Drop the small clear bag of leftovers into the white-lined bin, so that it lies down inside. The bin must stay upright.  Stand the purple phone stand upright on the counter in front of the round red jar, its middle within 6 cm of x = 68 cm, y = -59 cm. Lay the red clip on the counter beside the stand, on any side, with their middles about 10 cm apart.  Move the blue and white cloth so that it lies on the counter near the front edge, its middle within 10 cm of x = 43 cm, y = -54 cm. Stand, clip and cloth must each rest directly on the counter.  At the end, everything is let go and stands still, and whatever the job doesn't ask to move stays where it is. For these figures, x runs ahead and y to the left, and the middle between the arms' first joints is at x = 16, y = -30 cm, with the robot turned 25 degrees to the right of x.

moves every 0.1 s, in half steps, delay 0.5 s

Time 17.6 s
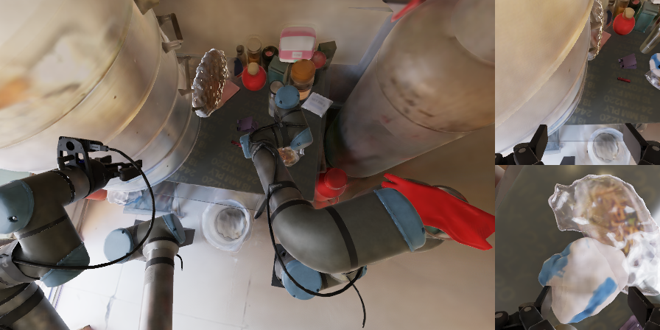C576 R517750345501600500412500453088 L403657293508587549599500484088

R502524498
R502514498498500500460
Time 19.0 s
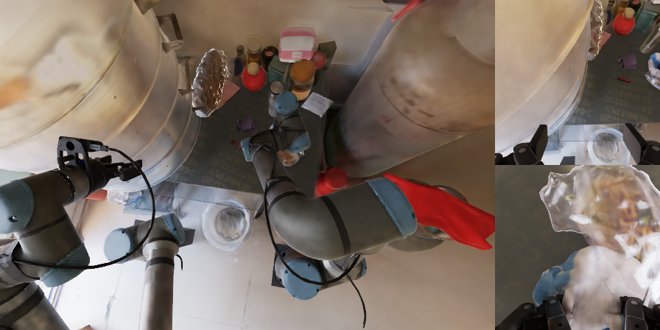C576 R517758345501600500412501452054 L403657293508587549599500484088

R498440502
R473428475500484502490
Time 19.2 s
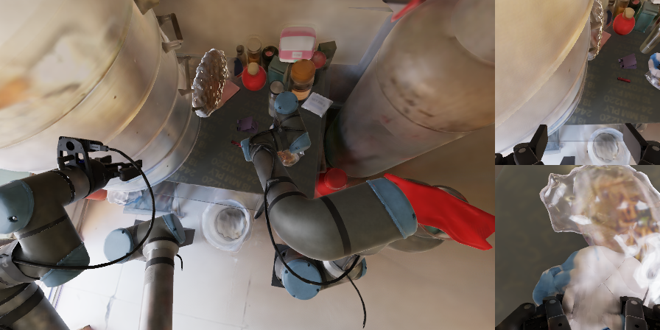C576 R518757345501600500412501452054 L403657293508587549599500484088

R446422446500466502490
R427418422500454502490
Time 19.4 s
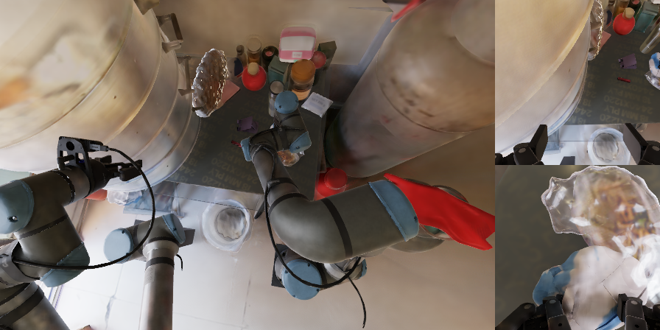C576 R518755345501600500412501452054 L403657293508587549599500484088

R429420419500454500490
R429420419500454500490
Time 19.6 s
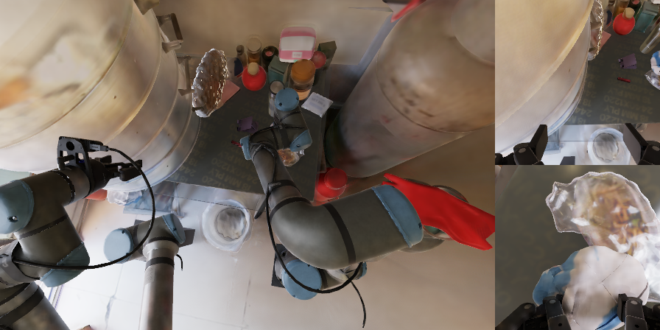C576 R518751345501600500412501452054 L403657293508587549599500484088

R427422420500452500490
R454450449500470500490
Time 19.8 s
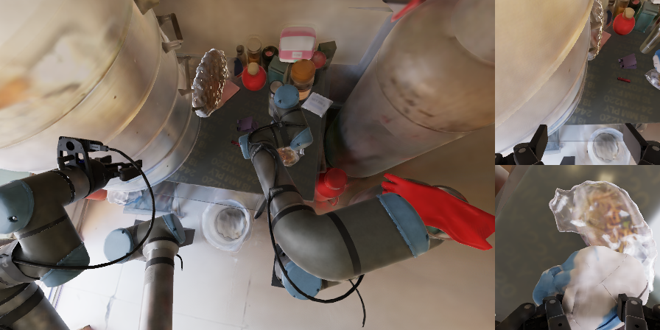C576 R515744343500600500415500448054 L403657293508587549599500484088

R481480478500488500490
hold
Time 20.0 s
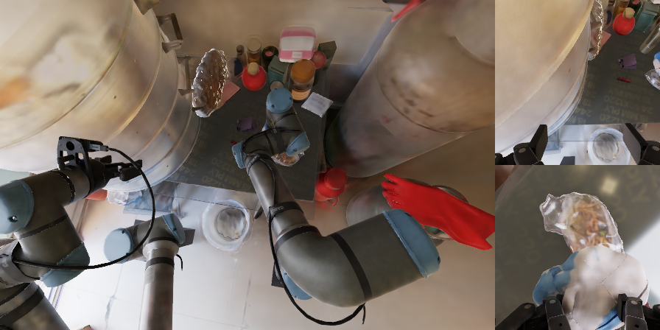C576 R510739337500600500421500439054 L403657293508587549599500484088

hold
hold
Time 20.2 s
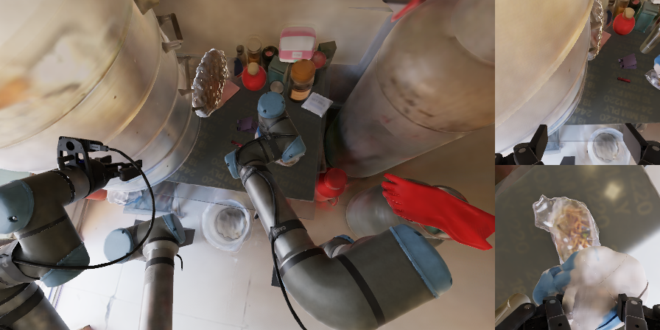C576 R502729328500600500433500425054 L403657293508587549599500484088

R485520492500494500490
R452566467500480500490
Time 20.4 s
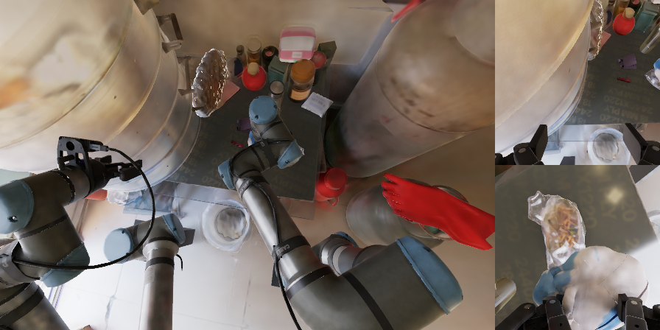C576 R498725324500600500441500419054 L403657293508587549599500484088

R414620429500460500490
R402648398500450500490
